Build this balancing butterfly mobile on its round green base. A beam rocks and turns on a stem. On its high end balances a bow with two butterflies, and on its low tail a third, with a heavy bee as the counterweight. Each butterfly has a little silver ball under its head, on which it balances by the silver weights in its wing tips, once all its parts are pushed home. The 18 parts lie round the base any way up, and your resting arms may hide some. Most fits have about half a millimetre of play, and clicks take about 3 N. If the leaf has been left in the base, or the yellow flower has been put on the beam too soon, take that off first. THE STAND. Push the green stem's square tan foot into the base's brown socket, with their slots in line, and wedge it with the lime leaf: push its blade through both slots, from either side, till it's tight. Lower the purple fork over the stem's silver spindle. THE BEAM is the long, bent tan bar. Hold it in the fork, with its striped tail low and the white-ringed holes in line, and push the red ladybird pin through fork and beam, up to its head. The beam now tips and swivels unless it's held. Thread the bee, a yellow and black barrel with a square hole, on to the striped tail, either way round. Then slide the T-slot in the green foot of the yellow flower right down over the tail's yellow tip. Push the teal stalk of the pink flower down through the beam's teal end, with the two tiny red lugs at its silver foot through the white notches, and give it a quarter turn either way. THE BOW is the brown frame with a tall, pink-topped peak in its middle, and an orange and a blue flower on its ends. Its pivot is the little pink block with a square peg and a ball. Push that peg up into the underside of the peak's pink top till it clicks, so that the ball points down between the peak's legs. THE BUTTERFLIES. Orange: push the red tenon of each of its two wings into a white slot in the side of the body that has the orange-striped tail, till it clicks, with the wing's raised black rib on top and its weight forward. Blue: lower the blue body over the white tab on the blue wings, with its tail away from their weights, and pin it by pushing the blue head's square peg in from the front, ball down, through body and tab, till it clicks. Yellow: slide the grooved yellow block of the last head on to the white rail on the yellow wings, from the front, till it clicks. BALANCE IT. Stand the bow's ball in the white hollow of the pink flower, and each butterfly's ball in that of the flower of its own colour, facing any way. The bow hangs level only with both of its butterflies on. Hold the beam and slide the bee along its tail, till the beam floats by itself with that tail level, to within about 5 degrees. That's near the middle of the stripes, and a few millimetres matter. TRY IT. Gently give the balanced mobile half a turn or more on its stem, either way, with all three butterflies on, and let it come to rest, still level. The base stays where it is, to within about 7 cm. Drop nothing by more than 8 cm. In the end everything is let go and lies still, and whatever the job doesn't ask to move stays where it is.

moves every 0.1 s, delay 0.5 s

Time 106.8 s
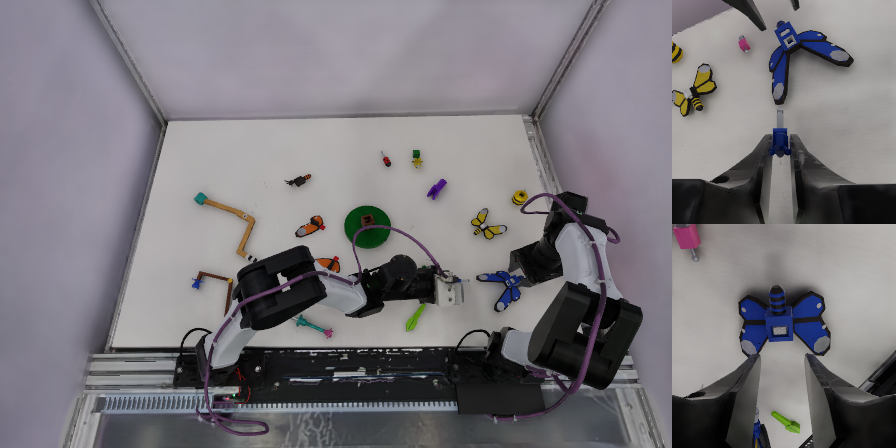C561 R599724337513599506529502404035 L568723333597520514507532406012

R500503499 L526488504486490489490
R500502499 L522489503489492491490
L517492504493493493490
L514493506496495494490
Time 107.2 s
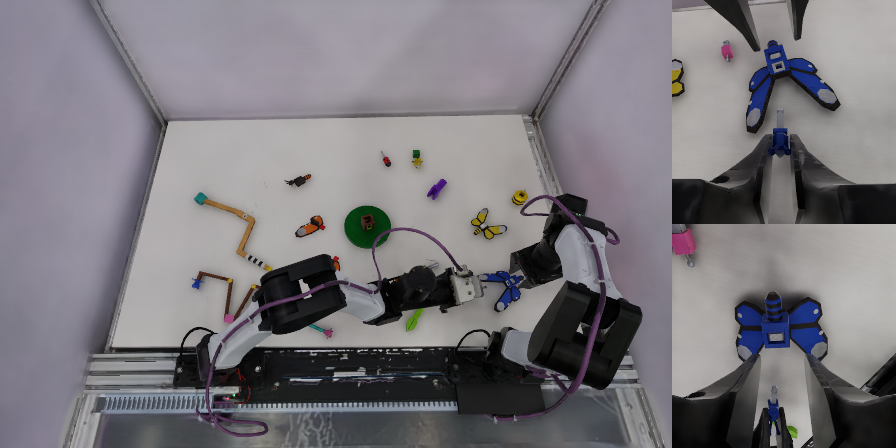C561 R600725337514599506529501404035 L575725330596517520517515403012

L513495508498495495490
L512497507499496495490
L512496507500496495490
L513495506500497495490
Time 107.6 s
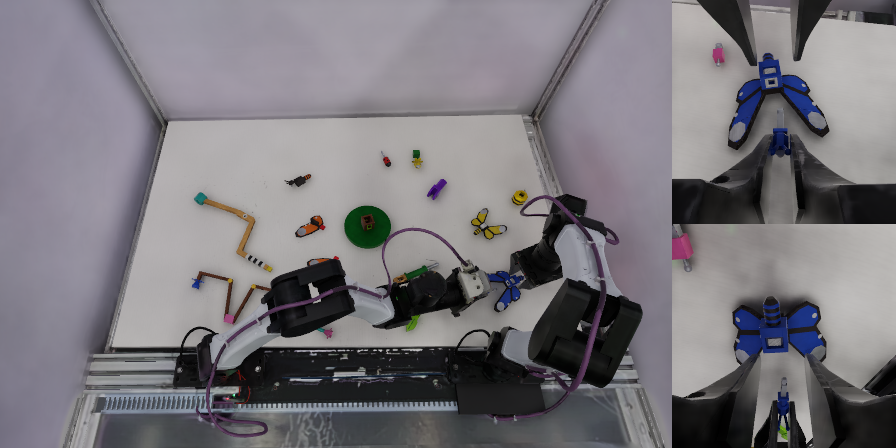C561 R600726337515599505529500404035 L581726330596515524524502403012

L513491506501497495490
L511488506501498494490
L509486506501498495490
L508486505501498495490
